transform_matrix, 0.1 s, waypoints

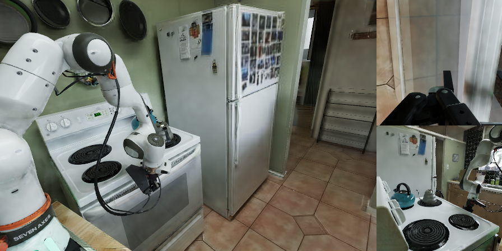R 445 13 -87, 10 39 -92, 22 89 40, 43. Camera -77 -600 545, 78 51 -37, 52 -85 -8
matrix: -0.970 0.224 0.095 0.445 0.243 0.887 0.392 0.013 0.003 0.403 -0.915 -0.087; gripper: 0.043

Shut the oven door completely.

matrix: -0.972 0.217 0.089 0.441 0.235 0.890 0.391 0.015 0.006 0.401 -0.916 -0.086; gripper: 0.044
